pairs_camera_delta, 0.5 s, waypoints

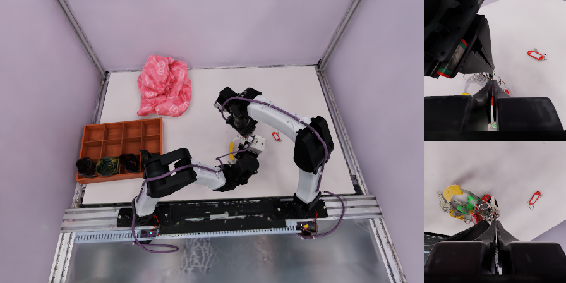R 144 -26 955, 11 28 95, 71 -69 12, 3. L 145 6 951, 30 -77 57, 93 36 -1, 2. Camera 947, 0 -47 -89

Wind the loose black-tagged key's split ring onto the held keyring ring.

R: position x=+4 y=-1 z=-3 rotation rx=-0.3 ry=-10.9 rz=+4.0 grip=-3 | L: position x=-5 y=-4 z=+3 rotation rx=+0.4 ry=-0.5 rz=-1.0 grip=-2
